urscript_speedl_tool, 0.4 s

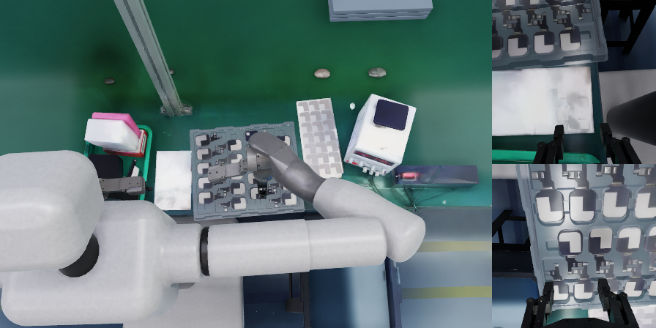R 34 1129 260, 0 100 -1, -8 1 100, 49. L -287 1143 227, 62 79 2, 4 0 -100, 40. Camera 1243, -1 96 27, 100 1 0

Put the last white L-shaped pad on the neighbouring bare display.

halt
